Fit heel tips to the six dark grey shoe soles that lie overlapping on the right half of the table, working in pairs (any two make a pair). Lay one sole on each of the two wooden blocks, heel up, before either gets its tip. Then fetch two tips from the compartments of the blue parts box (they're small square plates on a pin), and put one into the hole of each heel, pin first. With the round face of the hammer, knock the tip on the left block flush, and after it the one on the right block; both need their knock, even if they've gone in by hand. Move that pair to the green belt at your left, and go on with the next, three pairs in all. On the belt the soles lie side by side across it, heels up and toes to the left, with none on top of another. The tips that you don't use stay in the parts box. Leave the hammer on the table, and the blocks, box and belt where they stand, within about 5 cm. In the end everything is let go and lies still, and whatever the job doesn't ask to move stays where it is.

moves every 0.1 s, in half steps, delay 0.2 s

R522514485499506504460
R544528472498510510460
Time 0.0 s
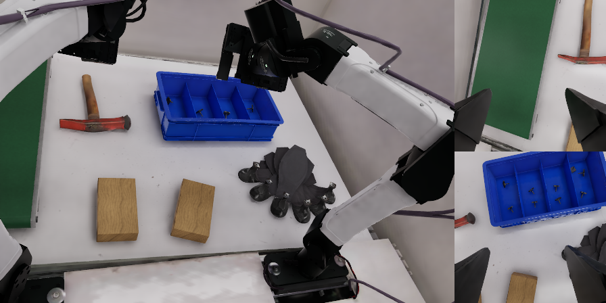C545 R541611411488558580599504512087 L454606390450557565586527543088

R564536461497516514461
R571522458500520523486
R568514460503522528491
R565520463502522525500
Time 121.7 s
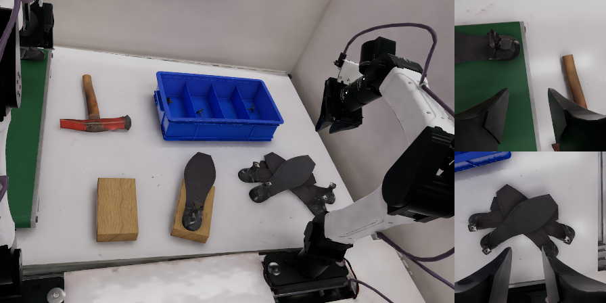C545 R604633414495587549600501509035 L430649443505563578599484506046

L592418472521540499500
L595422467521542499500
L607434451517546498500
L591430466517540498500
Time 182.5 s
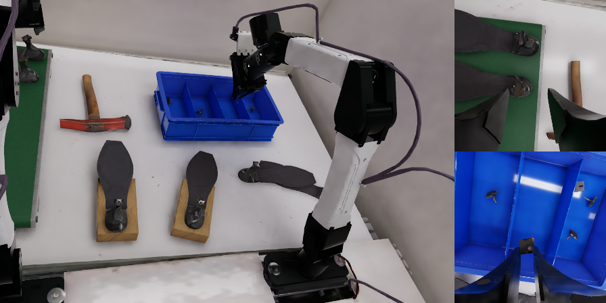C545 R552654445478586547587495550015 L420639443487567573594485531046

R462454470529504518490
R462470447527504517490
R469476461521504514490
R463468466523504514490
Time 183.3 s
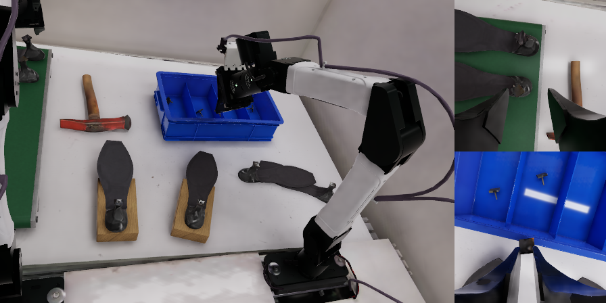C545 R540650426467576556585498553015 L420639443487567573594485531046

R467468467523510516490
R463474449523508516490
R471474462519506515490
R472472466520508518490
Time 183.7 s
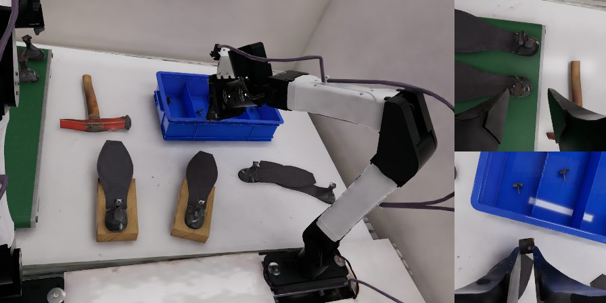C545 R533649416463571560584499554015 L420639443487567573594485531046

R472472466522512518490
R467476450522512518490
R471476462519508515490
R471472468520510518490
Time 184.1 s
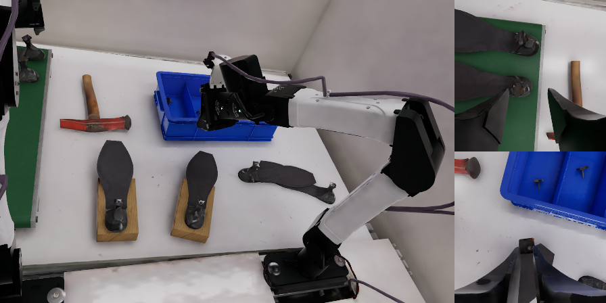C545 R527648407458565563583500555015 L420639443487567573594485531046

R473472468520512520490
R467476450522512520490
R473476462518510517490
R474472466518512519490
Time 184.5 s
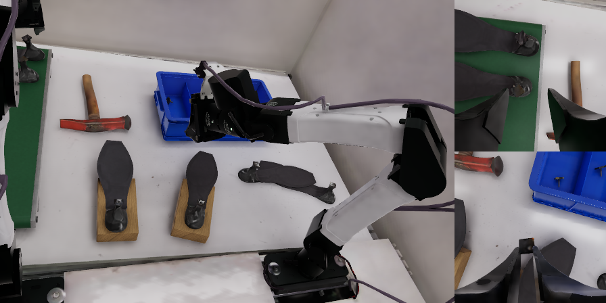C545 R521647397454560566582501557015 L420639443487567573594485531046

R475472467520516520490
R469474453521514522490
R475480462516512517490
R477482467516514519490
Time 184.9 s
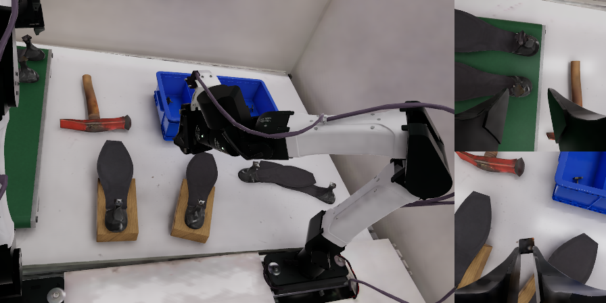C545 R514644386448551569581503558015 L420639443487567573594485531046

R475484469516516517490
R467488452518514517490
R475496462515512512490
R474492466515514514490
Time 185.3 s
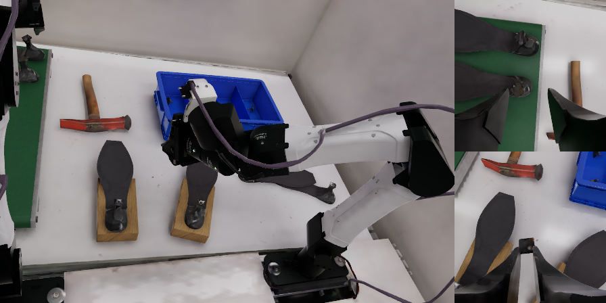C545 R510642378446545571581505558015 L420639443487567573594485531046

R471484468516516519490
R462480453517514521490
R466480462514512518490
R463472466515514522490
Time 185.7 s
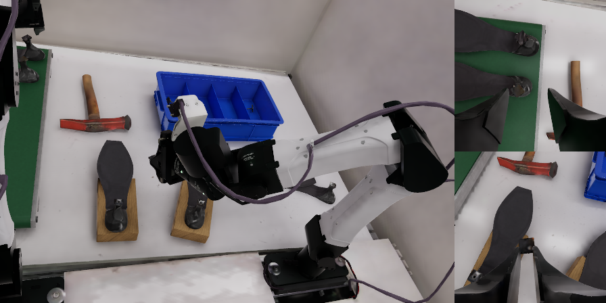C545 R505644369444539573581505559015 L420639443487567573594485531046

R463468468516516525490
R459470459516516525490
R465474460515512522490
R476488479512514519490
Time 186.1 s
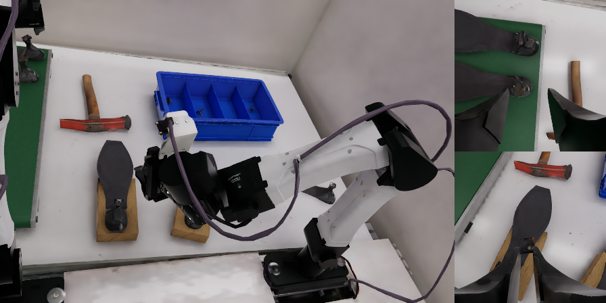C545 R498643358441530575580507560015 L420639443487567573594485531046

R486498497508514517490
R490508499507514512490
R492512498506512508490
R494512499504510507490
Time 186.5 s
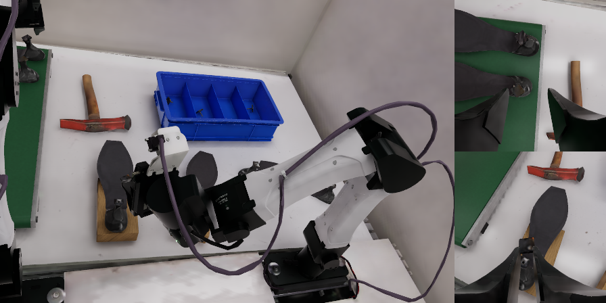C545 R496644355441525577581509558015 L420639443487567573594485531046

R496508499504510507490
R496506501504510507490
R496508499504508507490
R496510499505508505490
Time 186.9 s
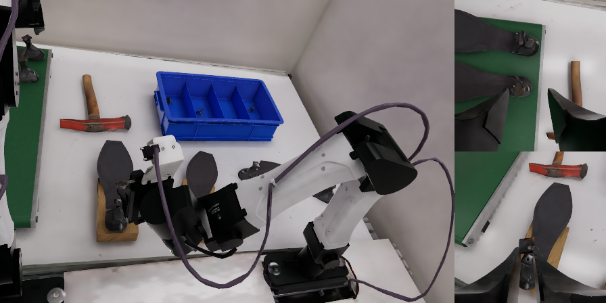C545 R495647354442524578581510558015 L420639443487567573594485531046

R498506501505508505490
R501502504505508503490
R502498507505508503490
R504498509503508503490
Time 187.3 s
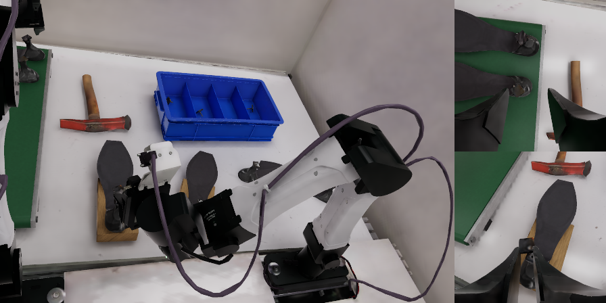C545 R494649352441523578581510558015 L420639443487567573594485531046

R504498509503508503490
R504500507504508501490
R504500507504508501490
R503500505504506501490
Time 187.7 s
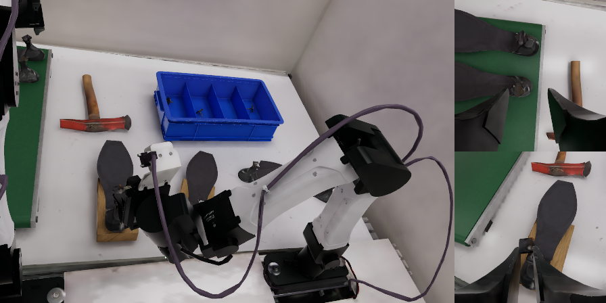C545 R494648353442522579581511557015 L420639443487567573594485531046

R500496502
R498494500
R498496500
hold
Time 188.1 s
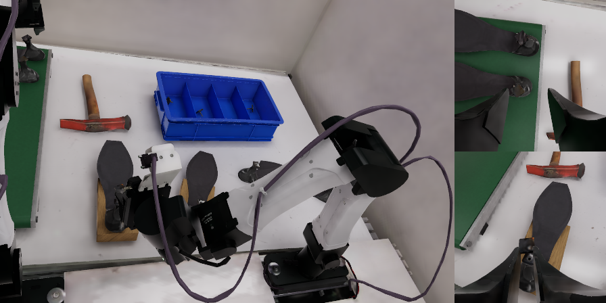C545 R494649354444521581583510555015 L420639443487567573594485531046

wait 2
R499504498
R501512496
R501518496
R502518499
R504514501
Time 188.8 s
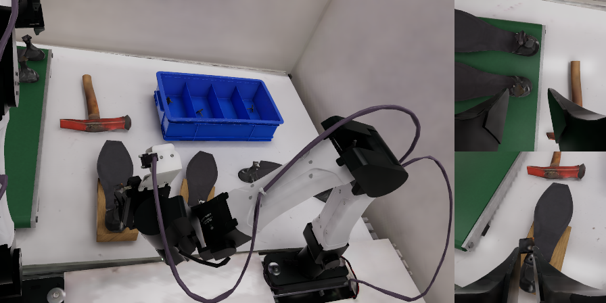C545 R494649353444520580583511555015 L420639443487567573594485531046

R506510501
R506510501
R508510502
R508510502
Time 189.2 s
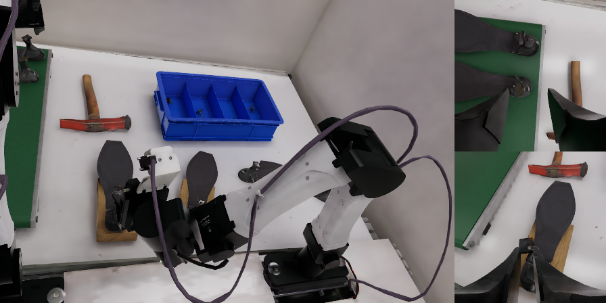C545 R493649353444520580583512555015 L420639443487567573594485531046

R508510502
R508510502
R506508501
R504504501
hold
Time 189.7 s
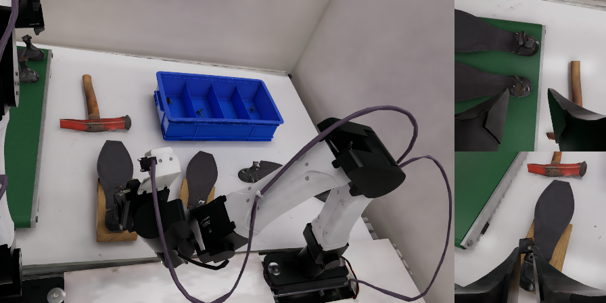C545 R494650353444520580583511555015 L420639443487567573594485531046

R502508499
R502514499
R502512499
R500514498
R499512498
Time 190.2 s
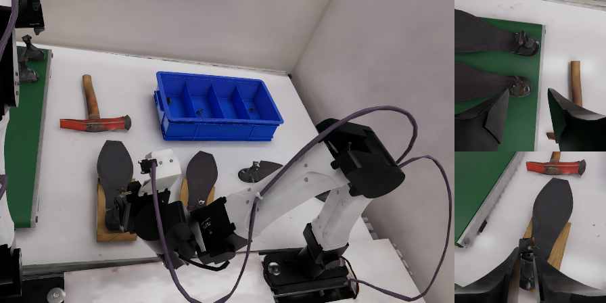C545 R495652353444521580583509555015 L420639443487567573594485531046

R499510498
R499514498
R499514498
R500514498
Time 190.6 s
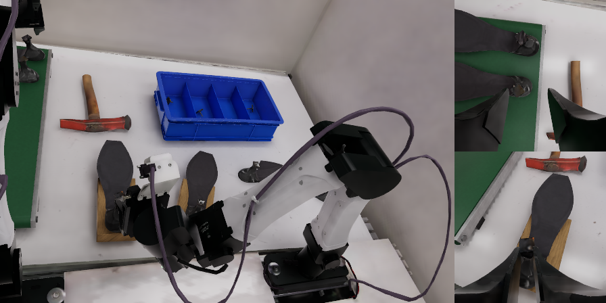C545 R495654353444521580583510555015 L420639443487567573594485531046

R500510498
hold
hold
hold
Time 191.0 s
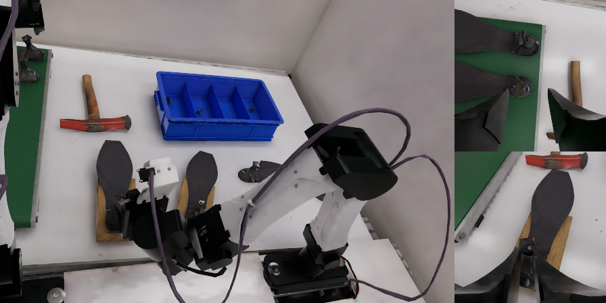C545 R495656352444521580583510555015 L420639443487567573594485531046

R500500500498500501522 L527508490496500501506
R500500500498500501522 L554516481491498502506
R500500500500500500520 L578524470489498503505
L572508475493498504500
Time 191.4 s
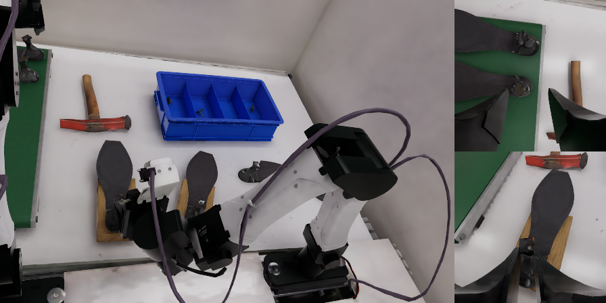C545 R495656352444521580583511555034 L420641442486569571594486532051

R500470500 L574492478497498505500
R500442500 L566486478499494506500
R500414500 L572498469496492507500
R496408499 L560498474497494505500
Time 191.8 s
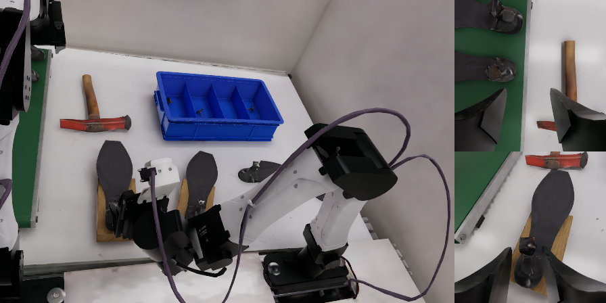C545 R495656353445521580583509555036 L432645438486573566594490531052

R499404518495498505494 L564502475497494505500
R509420537494496499494 L562502475497492505500
R517430556494496492495 L571508466494492507500
R510442548494494492500 L560502474495494505500
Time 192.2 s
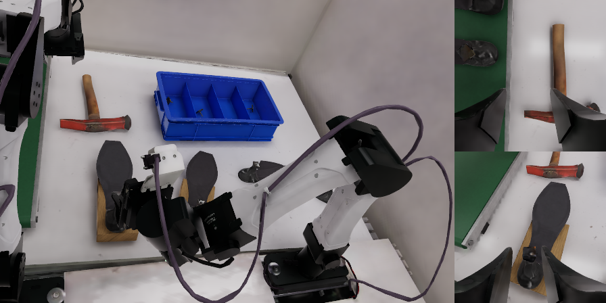C545 R496646353444521580583510555030 L443648435484576563595493532052

R513460555492492490500 L561508472492492506500
R516478560491488485500 L555518469490490506500
R522484576490486483500 L563532463485488509500
R520486561491488487500 L554530466486492507500
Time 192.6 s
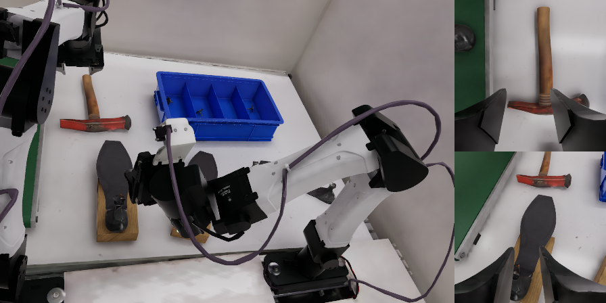C545 R498641362446526580584509554030 L453650433482577561595496532052

R521490557491486487500 L538550475490492506500
R519494554489482485500 L517574484493492504500
R526498569488482482500 L511600490493492504500
R522492557491486487500 L506578500497492503500
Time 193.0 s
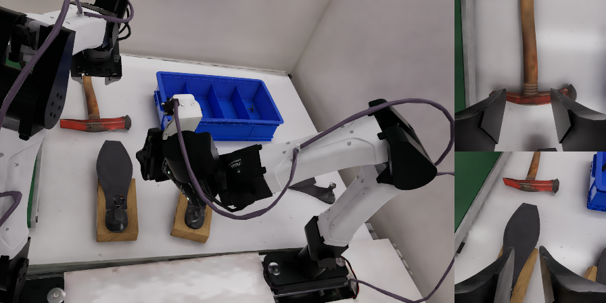C545 R502640373447533578584507554030 L462654429481579558595499532052

R522490553491484487500 L506552508500494502500
R520494551491482487500 L507526506
R524494568489482485500 L505512505
R521486557492486490500 L504514501
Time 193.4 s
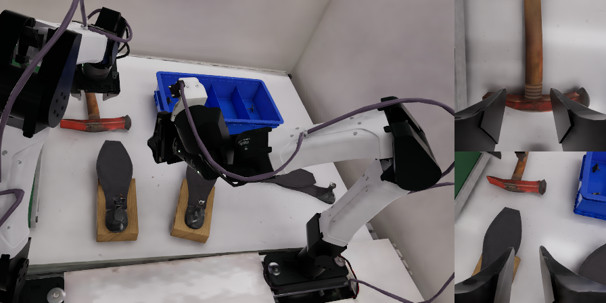C545 R506642384448540575583504555030 L462662429480580556594500534052

R516480552492484492500 L505516497
R509472552493480494500 L503516497
R511464569491482494500 L501516494
R505458559496486499500 L499514496
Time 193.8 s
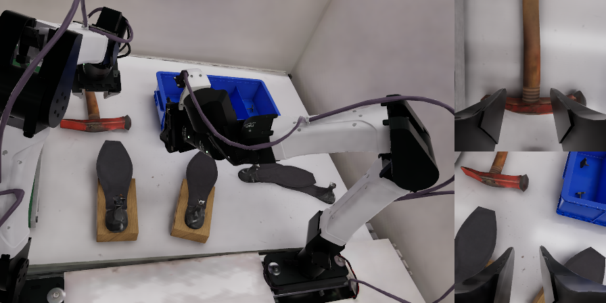C545 R512646394451549572583499556030 L463662429479579558594500535052

R502458556495484497500 L497508495
R502470556493480494500 L499502498
R510474573492482492500
R507480562495486495500
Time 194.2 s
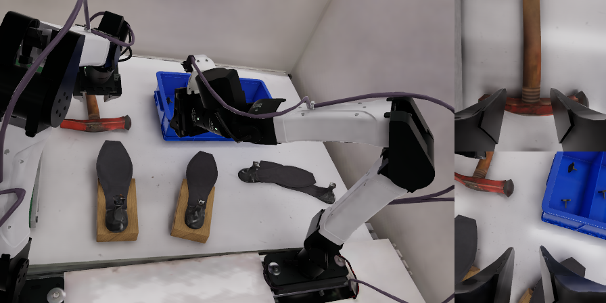C545 R515643405452554569582498558030 L463664429478580556593501536052

R508486558494484492500
R504486557492482490500
R509480577492482490500
R508476564495486495500
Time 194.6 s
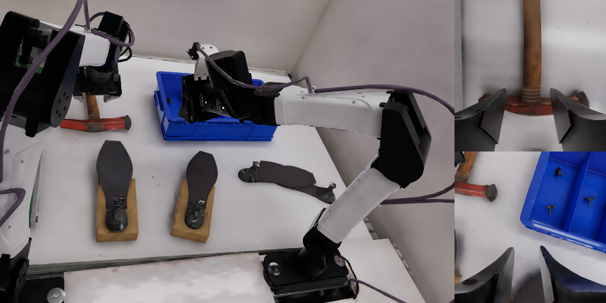C545 R519644415455560566581496559030 L463664429478580556593501536052

R509480560496484493500
R509482560494484492500
R511480577492484490500
R511480563495486495500
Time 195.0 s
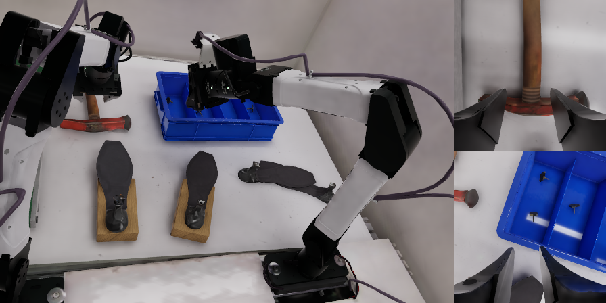C545 R522644426457565563580494560030 L463664429478580556593501536052

R517482562494486492500
R516484560494484490500
R513480578494484490500
R513482563496488493500
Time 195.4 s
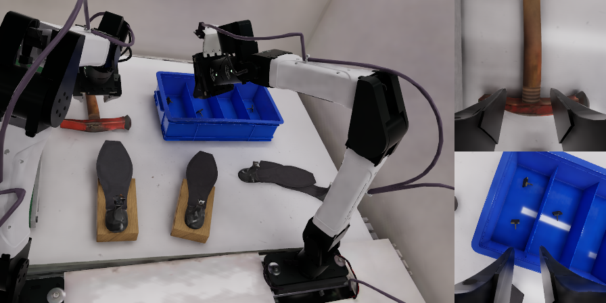C545 R526644436461570560578491561030 L463664429478580556593501536052

R520494561492488490500
R520502559491486487500
R518504573489486487500
R518530560485488488500
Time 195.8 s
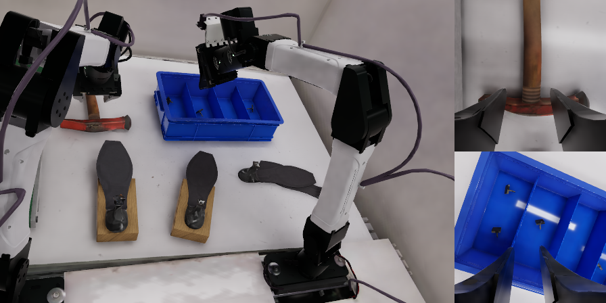C545 R529645448465574557577488562030 L463664429478580556593501536052

R518554542482490489500
R512566519480488491500
R504546509485488496500
R496530507490490499500
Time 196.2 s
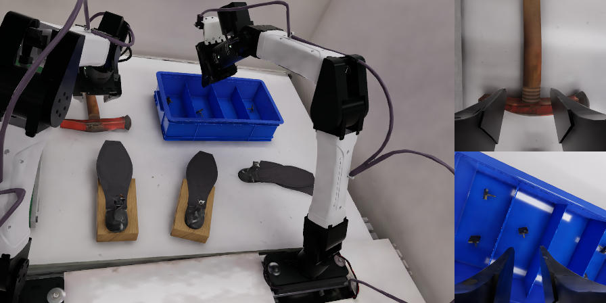C545 R534657456473583549575487564030 L463664429478580556593501536052

R492514508493490502500
R491510512497492503500
R491512512495492503500
R492512508495494503500
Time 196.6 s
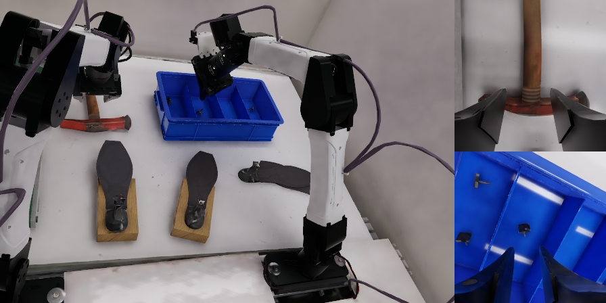C545 R534663455475586544574488566030 L463664429478580556593501536052

R491506510497494505500
R491500510499494506500
R491496512499494506500
R491498512499494506500
